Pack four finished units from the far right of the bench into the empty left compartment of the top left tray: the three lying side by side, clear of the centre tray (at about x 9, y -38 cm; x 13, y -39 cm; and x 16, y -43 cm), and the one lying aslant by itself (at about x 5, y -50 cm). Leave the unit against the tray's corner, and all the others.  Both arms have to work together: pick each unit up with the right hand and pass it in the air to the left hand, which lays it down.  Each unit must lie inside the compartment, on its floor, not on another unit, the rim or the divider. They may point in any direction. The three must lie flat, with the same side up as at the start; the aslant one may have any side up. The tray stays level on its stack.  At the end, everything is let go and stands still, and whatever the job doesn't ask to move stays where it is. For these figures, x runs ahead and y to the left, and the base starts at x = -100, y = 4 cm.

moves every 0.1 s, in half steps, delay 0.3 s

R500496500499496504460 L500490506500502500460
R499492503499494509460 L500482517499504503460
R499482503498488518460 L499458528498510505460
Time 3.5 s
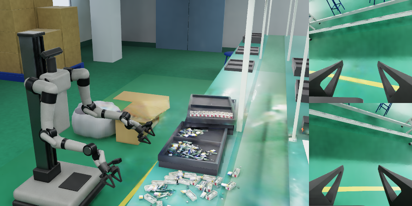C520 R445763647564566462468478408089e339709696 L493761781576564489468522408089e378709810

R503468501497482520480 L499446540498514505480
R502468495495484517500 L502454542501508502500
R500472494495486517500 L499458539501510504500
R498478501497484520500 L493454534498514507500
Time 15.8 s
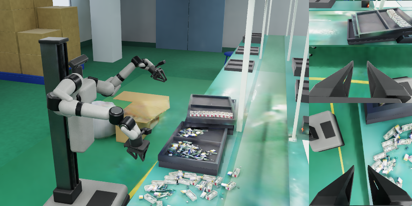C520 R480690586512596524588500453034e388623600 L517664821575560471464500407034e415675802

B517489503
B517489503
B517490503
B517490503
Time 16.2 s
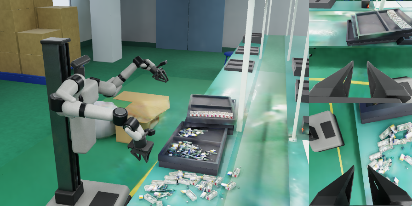C520 R484690583512596524589500454034e392623597 L520664818575560472465500406034e418675799

B516490503
B516490503
B516490503
B517490504
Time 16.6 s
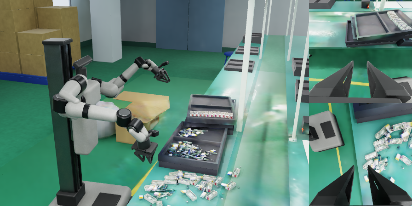C520 R488690581512596524589500455034e396623593 L523664815575560472465500406034e421675796

B517490504
B517489503
B517489503
B516489503
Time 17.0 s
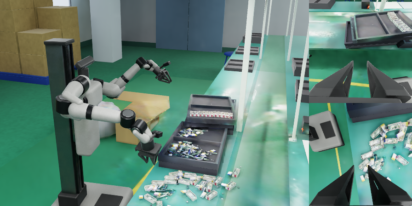C520 R493690578512596524589500455034e400623590 L526664813575560473466500406034e424675793

B516490503
B516490503
B517490503
B517490503
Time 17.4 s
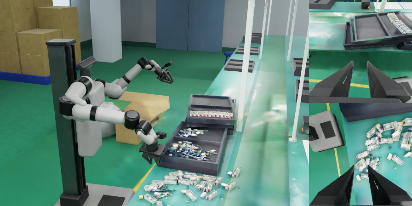C520 R497690575512596524590500456034e405623586 L529664810575560473467500406034e427675789

B517489503
B517489503
B516489504
B517490504
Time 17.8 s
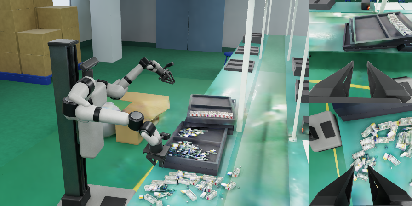C520 R501690573512596524590500456034e409623584 L531664808575560474467500406034e430675787

B517490503
B517490503
B517490503
B516490503
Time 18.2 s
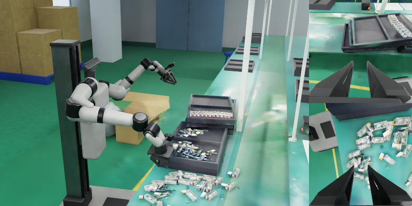C520 R506690570512596524590500457034e414623580 L535664805576560474468500405034e433675783

B516490503
B516489503
B517489503
B517489503
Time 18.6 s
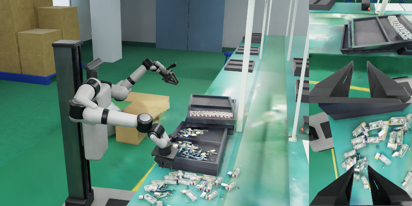C520 R510690567511596524591500458034e417623577 L537664803576560475468500405034e436675780

B517490504
B517490503
B516490503
B516490503
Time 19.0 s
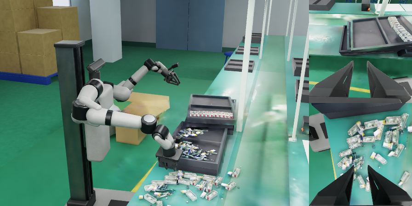C520 R514690565511596524591500458034e422623574 L540664801576560475469500405034e439675777

B516489503
B517489504
B517489504
B517490503
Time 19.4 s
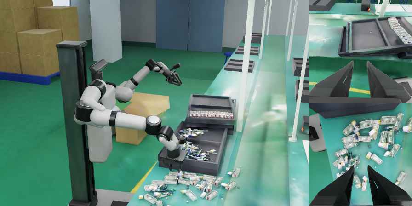C520 R519690562511596524591500459034e427623570 L543664798576560476470500405034e442675774

B517490503
B516490503
B516490503
B516489503
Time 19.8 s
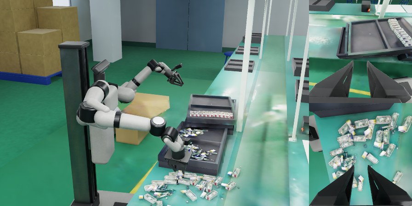C520 R523690560511596525591500459034e430623567 L546664796576560476470500405034e445675771

B517489503
B517489503
B517490504
B517490504
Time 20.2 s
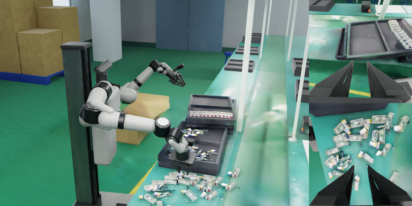C520 R528690557511596525592500460034e435623564 L548664794576560477471500404034e448675768

B517490503
B516490503
B516489503
B516489503
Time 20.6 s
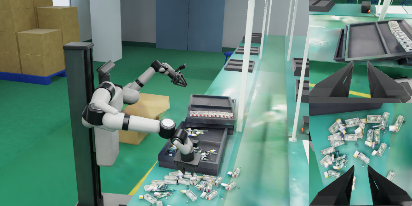C520 R532690555511596525592500461034e439623561 L551664791577560477472500404034e451675765

B517489503
B517490503
B517490503
B517490503
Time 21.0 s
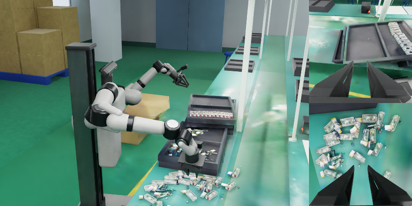C520 R536690552510596525592500461034e444623558 L554664789577560478472500404034e454675762

B516490504
B516489504
B516489503
B517489503
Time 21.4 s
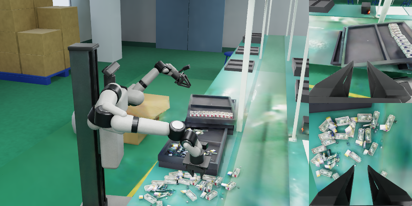C520 R542690550510596525592500462034e449623555 L558664786577560478473500404034e458675759

B517490503
B513492502
B508495501
hold
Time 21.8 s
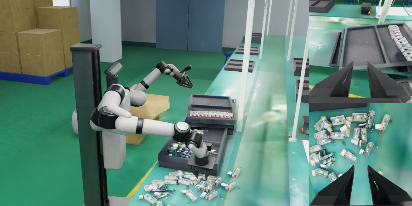C520 R546690547510596525593500462034e452623552 L560664784577560479473500404034e460675756

hold
hold
hold
R504500503502504498500
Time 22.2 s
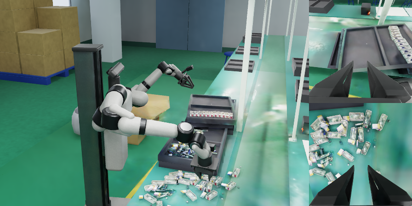C520 R547690546510596525593500462034e454623551 L562664783577560479474500404034e462675755

R507498507504508497500
R518496516507518495500
R525494521509526495500
R530498526511528492500
R537502533511528490500
R534522530511530490500
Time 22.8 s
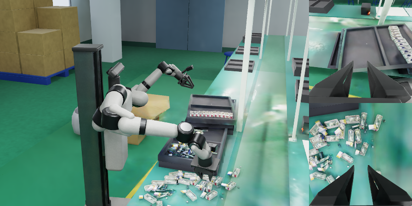C520 R550690548517595528586500449034e455624551 L562664783577560479474500404034e462675755

R530542530511530492500
R517556522508522497500
R506552515506510499500
R503542510504506499500
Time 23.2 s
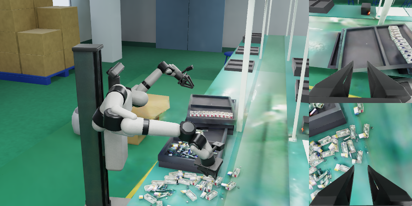C520 R557693552529591529574498433034e457625551 L562664783577560479474500404034e462675755

R503534506
R503528508502502500500
R503522506502504500500
R503512504
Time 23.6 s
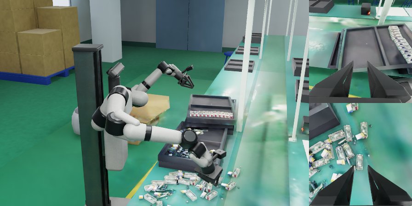C520 R557702554530590530570500429034e459629550 L562664783577560479474500404034e462675755

R500512502
R502512500
R500518502
R502518502
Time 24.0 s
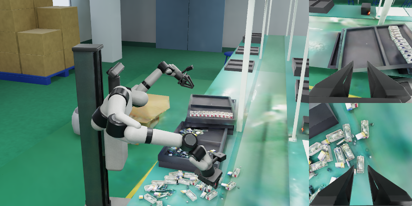C520 R558704554531590530570500428034e459631550 L562664783577560479474500404034e462675755

R502514502
R502508500
hold
hold
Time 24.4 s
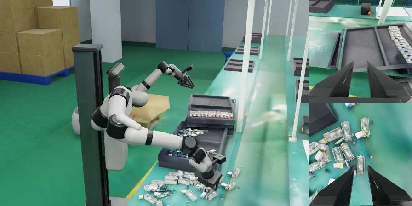C520 R557707555531590530569501428034e460632550 L562664783577560479474500404034e462675755

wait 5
R502514502 L504500483500504500500
R503526504 L508500467500510498500
R499532504 L511500444499518496500
R498528502 L515502427497524496500
R500522498 L515504427497524496500
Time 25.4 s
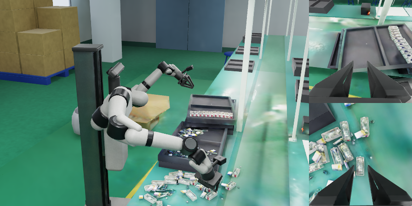C520 R558710555531590530569500428034e460633550 L562664781577560478472501404034e462675755

R500518500 L515498427497524496500
R500512500 L514498425497524496500
R500510500 L514498425497524496500
R500504498500500498479 L514498425497524496500
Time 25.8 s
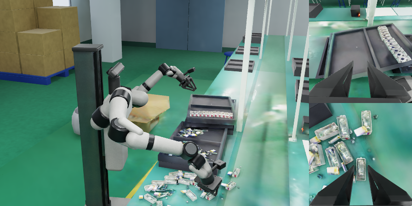C520 R558714555531590531569501428034e461636550 L564665768574558466458500409034e462677754

R500502498500500500479 L514498423497526496500
R498502498500500500489 L513498428497524496500
R498502498500500502491 L513496432497524494500
R498502498500500502491 L514498425497524494500
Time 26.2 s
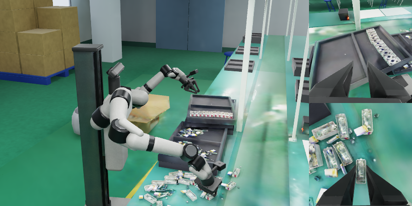C520 R558715556532590531570500428023e461636550 L567665754568556453444499417034e464678753

R497502496498500500491 L511498434497522496500
R498488500 L511494434499522496500
R498474500 L515494431499522494500
R500470502 L512496436497520496500
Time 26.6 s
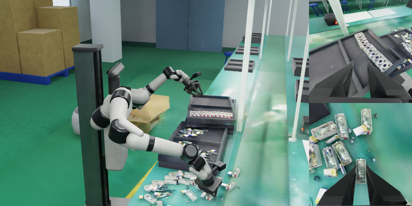C520 R558715555532590531569500428023e461636550 L570666740561554442432499427034e466679753

R500446502502496500490 L511494446497518496500
R501426504504490499490 L512494442499520494500
R504420501501490496490 L512496442499518494500
R508424513501488494490 L511494446499516494500
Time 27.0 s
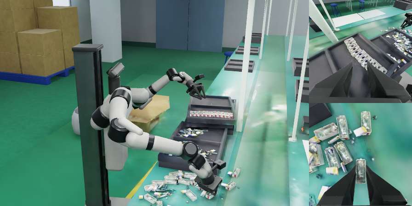C520 R558711555531590531570501429023e460634550 L572666728553552433422499437034e469678752

R504430530504484497490 L511494446497518496500
R507426537505480495490 L511494444497518496500
R509446523501486494490 L508492467499510496500
R511464537501488496490 L506492471499510496500
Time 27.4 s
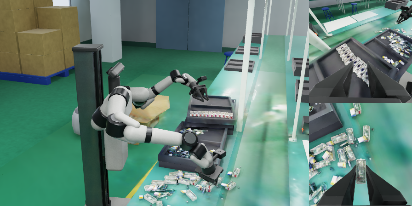C520 R558696558529588537576502435023e459629550 L574666716544550425414500449034e473677752

R510474561504486497490 L509496460499514496500
R514470577506482497490 L510498450497516496500
R514472559504486497490 L508494469497510496500
R513480555502488498490 L510494470497508496500
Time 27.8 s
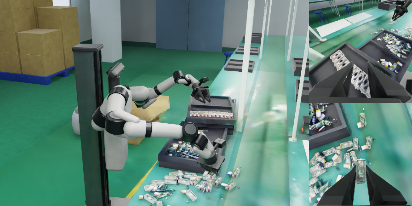C520 R560690564529587540581500441023e459628551 L575666709539549422410502456034e475676751

R513486565502486498490 L511496464499510496500
R517482582503482496490 L510496456499514496500
R512482561504488497490 L509492473499510496500
R512484557504488497490 L509494475498508498500
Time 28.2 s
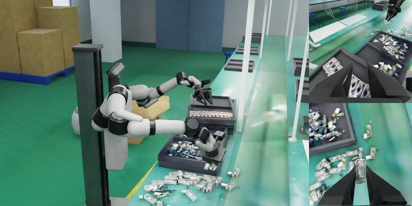C520 R563687575527586544586500448023e462629551 L576666701533548419407502464034e479675751

R513484567504486497490 L510498468498510498500
R515482581504484497490 L511498460497514496500
R510484563504488497490 L509494475499508496500
R510482559502488498490 L507494475499508496500
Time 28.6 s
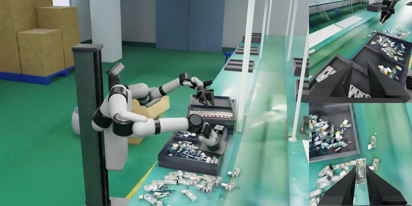C520 R566685587525584548590499456023e466630553 L577666695527547416404503471034e482673750

R513482565502486498490 L508498469500510498500
R517478581503482496490 L509502461498512498500
R512484561504488497490 L507496475500508498500
R509486555502490498490 L505496475499508496500
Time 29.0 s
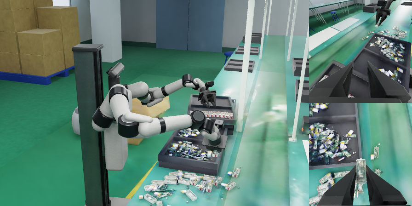C520 R568683599521583552593499463023e471633554 L579666689522546414403504478034e485672749

R513484565502486498490 L504500471499510496500
R514480577504484497490 L504506465498512498500
R510484559504488497490 L503502475498508500500
R511486553504490497490 L503498479500508498500
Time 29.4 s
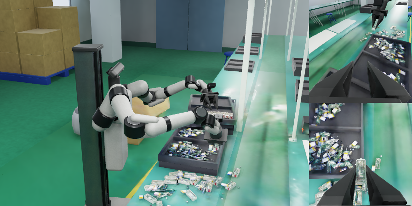C520 R571681611518581555596498472023e477635557 L580666683517545412402506483034e488671747

R516484560504488497490 L503502475500508498500
R518482574503484496490 L504504471498510498500
R510482561502486498490 L503502479498506498500
R509484555502488498490 L502502484500504498500
